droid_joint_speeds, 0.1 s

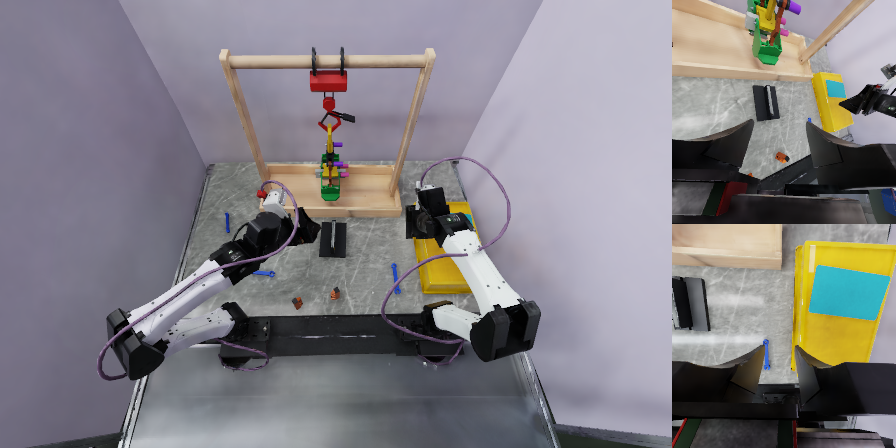R joints 12 65 57 -47 9 9, 270 -266 184, 59 -2 -81, 1 -100 4, 49. L joints -46 54 47 -18 -14 -39, 245 90 258, 80 -45 -40, -23 -84 49, 87. Camera -184 0 968, 53 -1 -85, -1 -100 0

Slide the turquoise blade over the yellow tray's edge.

[-0.65, 0.81, 0.44, -0.14, 0.26, -0.48, 0.63, 0.00, 0.00, 0.00, 0.00, 0.00, 0.00, 0.00]
